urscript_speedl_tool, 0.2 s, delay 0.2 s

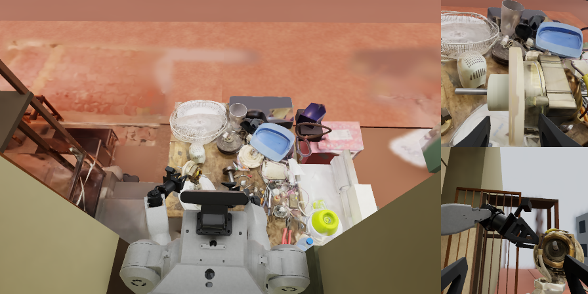R -17 1300 510, -80 -60 6, 11 -5 99, 89. L -225 1269 589, 50 44 75, 87 -22 -45, 44. Camera 1623, -2 86 52, 100 2 0

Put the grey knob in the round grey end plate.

speedl(in_tool([-0.135, -0.048, 0.052, 0.35, -0.60, 0.05]), a=5) # right
rq_move(0) # right
speedl(in_tool([0.000, 0.000, 0.000, 0.00, 0.00, 0.00]), a=5) # left
rq_move(131) # left
